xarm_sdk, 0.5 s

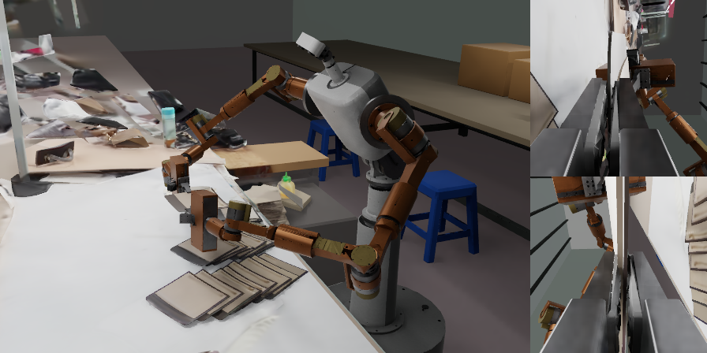R 725 -41 212, -5 100 -4, -1 -4 -100, 2. L 767 147 227, 17 -97 -15, -9 -16 98, 1. Base. Head -8 57. Camera 1061 1572 862, -33 -88 -34, -94 35 0
right.set_servo_cartesian([725.4, -40.6, 212.0, -92.4, 0.6, 2.7])
right.set_gripper_position(19)
left.set_servo_cartesian([767.1, 147.2, 227.0, 98.4, -6.7, 9.0])
left.set_gripper_position(13)
base.move(0.0, 0.0, 0.0)
head.move(-7.5, 57.2)

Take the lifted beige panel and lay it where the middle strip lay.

right.set_servo_cartesian([725.4, -41.0, 210.8, -92.5, 1.4, 2.7])
right.set_gripper_position(0)
left.set_servo_cartesian([769.7, 148.3, 230.6, 98.0, -7.8, 9.5])
left.set_gripper_position(348)
